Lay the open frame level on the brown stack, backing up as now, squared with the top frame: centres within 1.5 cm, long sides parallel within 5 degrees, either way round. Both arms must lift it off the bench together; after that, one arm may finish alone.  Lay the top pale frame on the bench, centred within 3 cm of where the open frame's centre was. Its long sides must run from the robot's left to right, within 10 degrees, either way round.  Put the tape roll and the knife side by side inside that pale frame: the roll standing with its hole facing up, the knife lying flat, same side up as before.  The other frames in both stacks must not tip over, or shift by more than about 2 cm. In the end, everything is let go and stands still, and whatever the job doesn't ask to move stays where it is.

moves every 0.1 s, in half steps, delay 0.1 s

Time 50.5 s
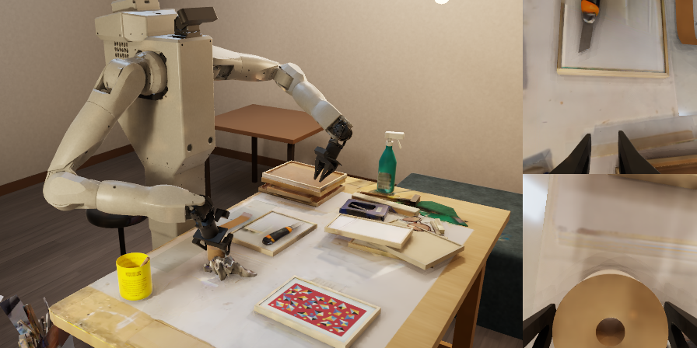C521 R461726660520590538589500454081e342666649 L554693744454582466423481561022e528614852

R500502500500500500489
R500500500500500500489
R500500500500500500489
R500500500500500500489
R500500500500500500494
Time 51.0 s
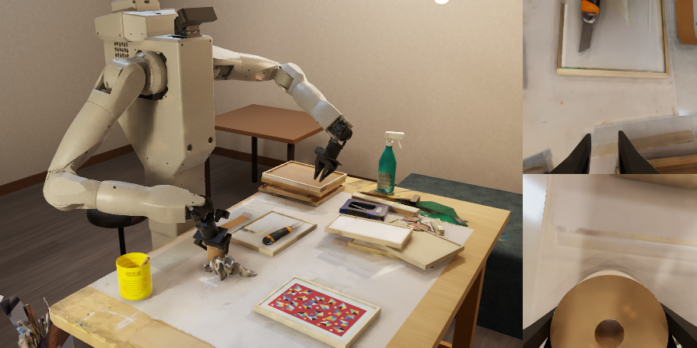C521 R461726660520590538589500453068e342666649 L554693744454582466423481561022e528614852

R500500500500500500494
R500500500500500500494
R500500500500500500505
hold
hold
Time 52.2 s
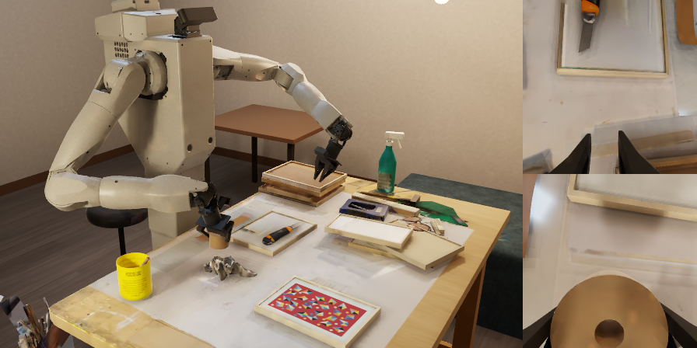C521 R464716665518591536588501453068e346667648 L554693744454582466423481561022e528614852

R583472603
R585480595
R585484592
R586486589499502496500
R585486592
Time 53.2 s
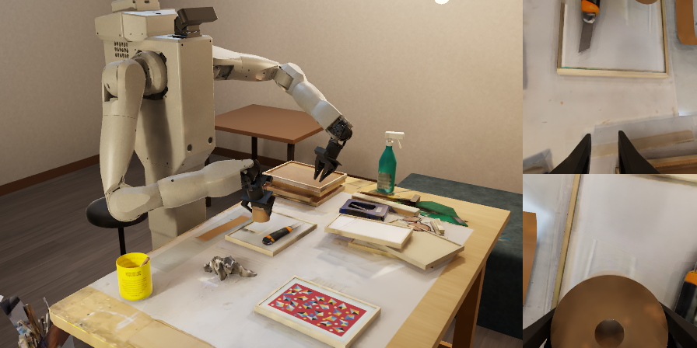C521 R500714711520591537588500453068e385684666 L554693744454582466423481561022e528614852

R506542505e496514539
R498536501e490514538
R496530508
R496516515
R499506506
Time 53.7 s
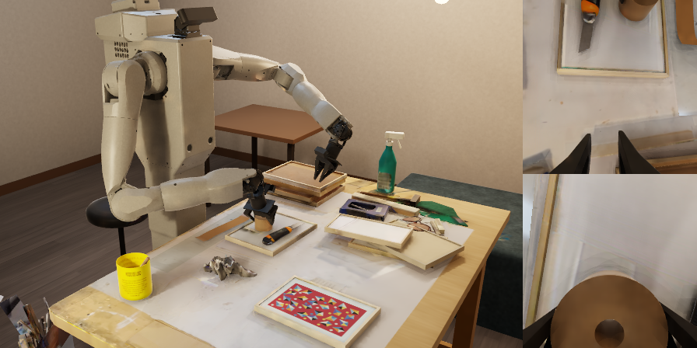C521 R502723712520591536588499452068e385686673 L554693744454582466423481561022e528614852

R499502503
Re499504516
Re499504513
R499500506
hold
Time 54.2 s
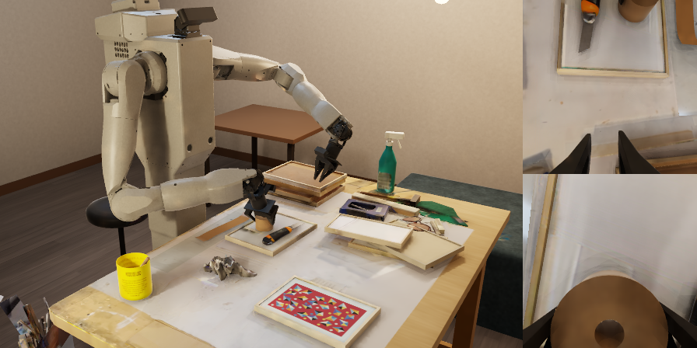C521 R502723712521591536588499452068e385687675 L554693744454582466423481561022e528614852

hold
R498500501500500500515
R498500501500500500515
R498502501500500500511
hold
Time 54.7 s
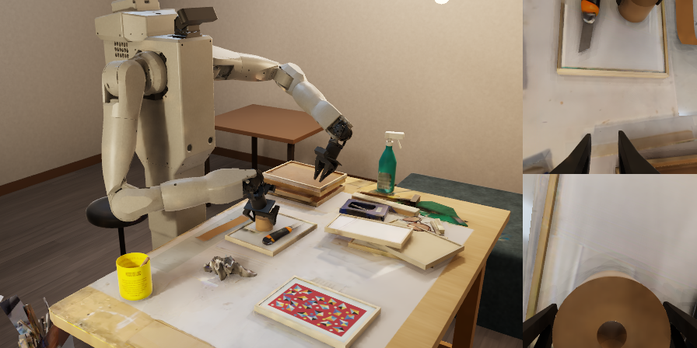C521 R502723712521591536588499452081e385687675 L554693744454582466423481561022e528614852

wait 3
R502488499
R500478500
R498448497
R496424491
R481406469
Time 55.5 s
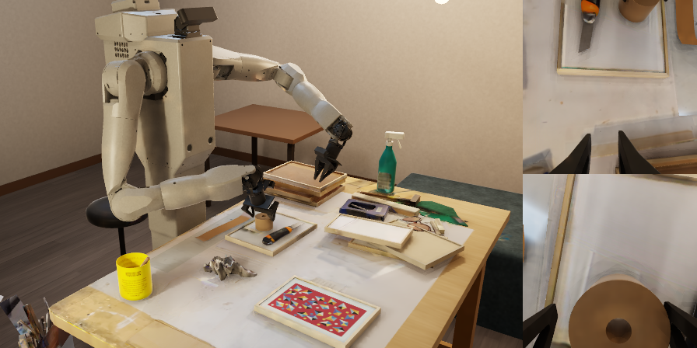C521 R501718714520590538588501453082e384686674 L554693744454582466423481561022e528614852

R464404452
R439424433
R426442427
R423458431
R423468441
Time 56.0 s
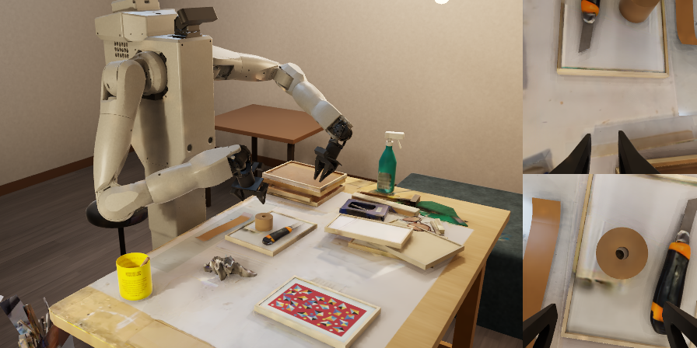C521 R490697701522590537588498452082e377681661 L554693744454582466423481561022e528614852

R438474456
R449478465e454464447
R467486477e470468453
R475492478
R493494483
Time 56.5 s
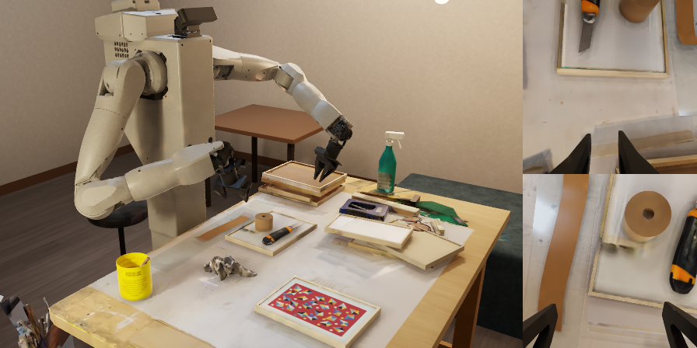C521 R476692693520591538588500453082e365675651 L554693744454582466423481561022e528614852

R499498496
hold
hold
hold
hold
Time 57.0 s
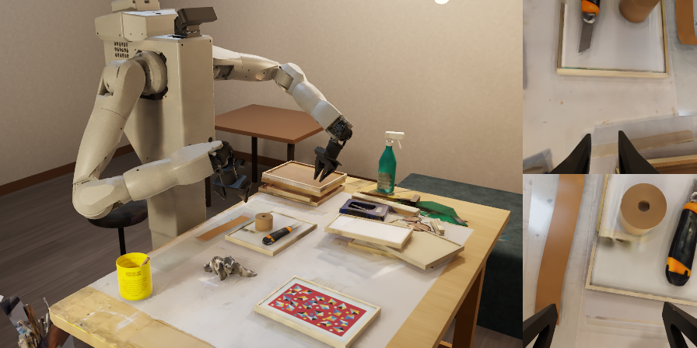C521 R476691691520591537588499453082e364674650 L554693744454582466423481561022e528614852

hold
hold
hold
hold
hold
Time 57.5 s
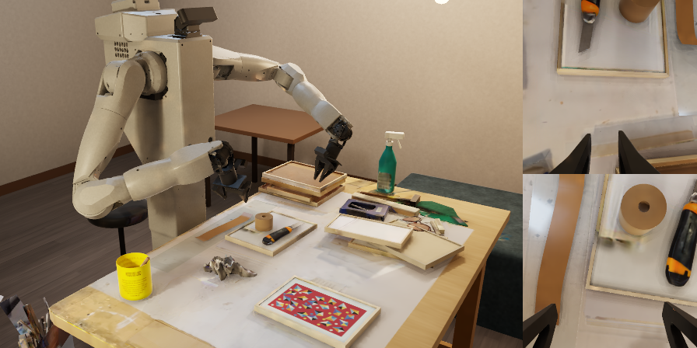C521 R476691691520591537588499453082e364674650 L554693744454582466423481561022e528614852

hold
hold
hold
hold
hold
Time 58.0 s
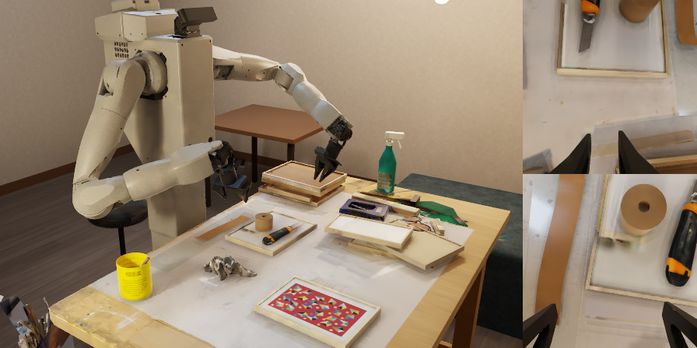C521 R476691691520591537588499453082e364674650 L554693744454582466423481561022e528614852

done
